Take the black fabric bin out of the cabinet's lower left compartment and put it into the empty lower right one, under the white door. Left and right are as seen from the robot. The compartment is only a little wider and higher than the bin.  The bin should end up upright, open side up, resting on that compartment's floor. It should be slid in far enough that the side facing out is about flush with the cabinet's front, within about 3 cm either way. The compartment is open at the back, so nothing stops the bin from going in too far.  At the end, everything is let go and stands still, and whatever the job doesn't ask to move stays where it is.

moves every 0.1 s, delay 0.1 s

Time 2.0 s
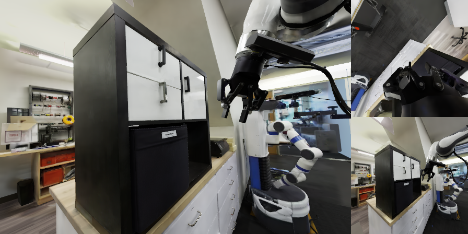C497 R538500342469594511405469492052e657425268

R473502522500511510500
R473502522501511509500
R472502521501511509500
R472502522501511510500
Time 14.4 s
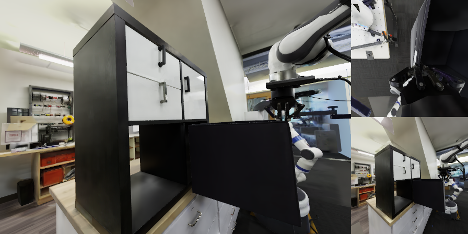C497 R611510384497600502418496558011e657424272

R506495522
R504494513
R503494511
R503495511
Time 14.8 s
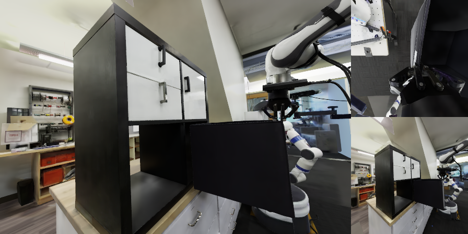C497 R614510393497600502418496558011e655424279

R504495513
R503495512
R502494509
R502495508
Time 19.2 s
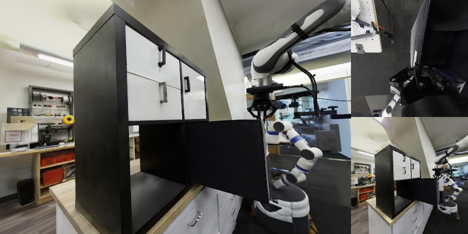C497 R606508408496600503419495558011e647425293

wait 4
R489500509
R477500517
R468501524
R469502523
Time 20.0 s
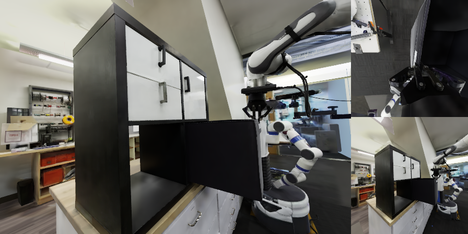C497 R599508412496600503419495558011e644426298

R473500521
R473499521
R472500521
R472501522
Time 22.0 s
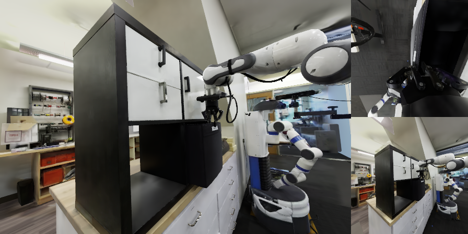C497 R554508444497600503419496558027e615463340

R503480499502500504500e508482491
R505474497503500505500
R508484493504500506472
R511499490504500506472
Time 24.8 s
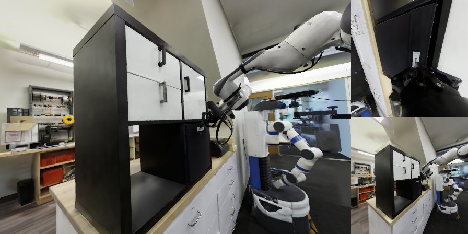C497 R536509456434559547452419535000e626443327

R497504502
R499504501
R500504501
R500505500
R500505500
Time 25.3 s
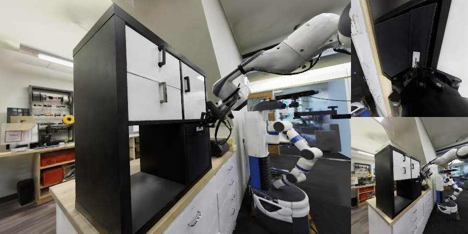C497 R535509457434559547453419535000e626444328

R500503500
R499501500
R499501500
hold
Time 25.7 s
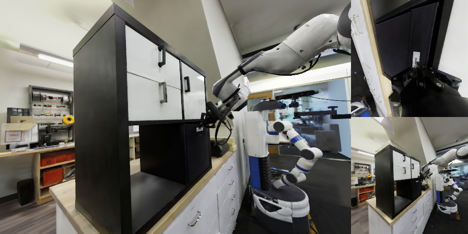C497 R535510457434559547452420535000e626444328

R510499493
R521497485500500499500
R529494478500499498540
R527490477499499498540
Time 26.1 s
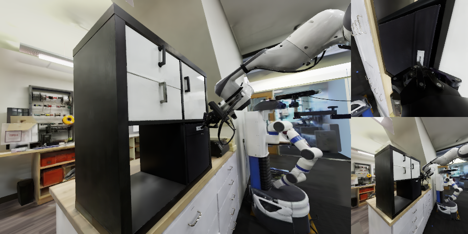C497 R540510454435560547451420535001e628441325

R522491481498500499540
R519493485499500499540
R515493488499500499540
R508496492499500499540
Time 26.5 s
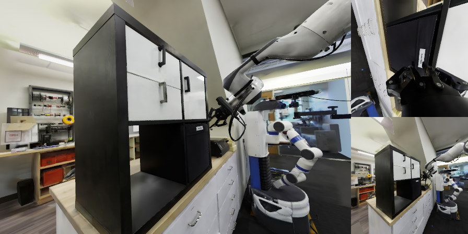C497 R549506448436562545450422536037e633435318

R508497493499500499540
R508498494500500499536
R509496493500500499526
R507495493499500499517
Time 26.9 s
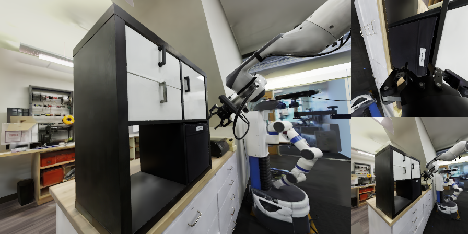C497 R552504446437563545449423537075e634433315

R507497494499500499507
R507497494
R507497494
R506498494
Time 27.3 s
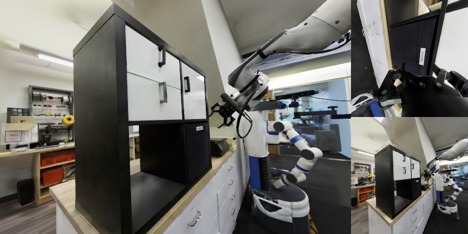C497 R554503444438564545448423538088e635432312

R504499496
R502500498
hold
hold
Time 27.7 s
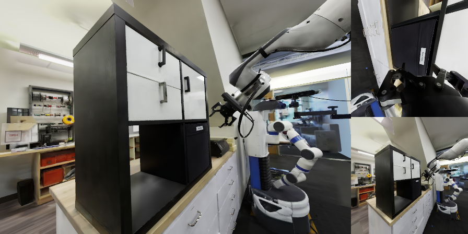C497 R555503443438564545448423538088e636431311

hold
hold
hold
hold
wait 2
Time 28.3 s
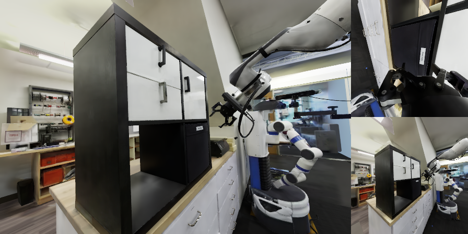C497 R555503443438564545448423538088e636431311

hold
hold
hold
hold
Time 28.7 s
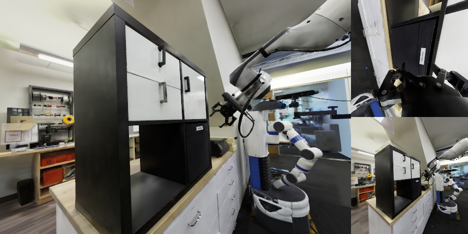C497 R555503443438564545448423538088e636431311

hold
hold
hold
hold
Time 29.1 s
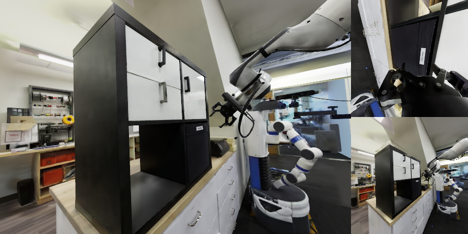C497 R555503443438564545448423538088e636431311

hold
hold
hold
hold
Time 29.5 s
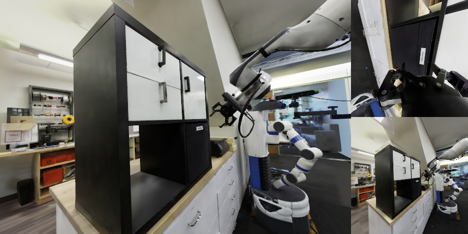C497 R555503443438564545448423538088e636431311

done
